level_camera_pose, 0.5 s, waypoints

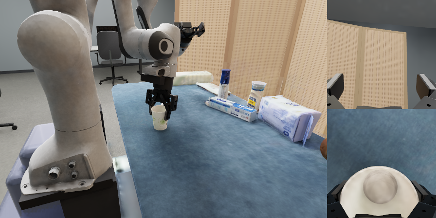R -17 317 681, -12 98 -15, -78 0 63, 68. L 123 -15 882, 16 -44 -88, -98 0 -18, 85. Camera 375, 0 39 92, 100 0 0
R496579420488598485422500563068 L531496471516456412402500482085

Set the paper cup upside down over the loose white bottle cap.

R496573420488598485422500563068 L531496471517456412402500481085
